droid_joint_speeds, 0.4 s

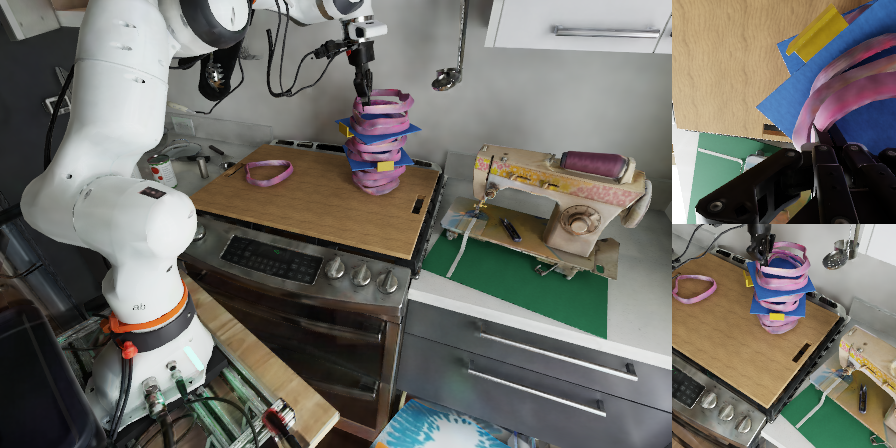R joints 25 32 -21 -69 1 99 70, 705 94 340, 1 -18 -98, 90 44 -7, 4. Camera -78 -518 646, 59 56 -59, 68 -73 -2

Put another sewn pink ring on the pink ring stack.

[0.01, -0.01, 0.00, -0.02, -0.01, 0.01, 0.01, 1.00]
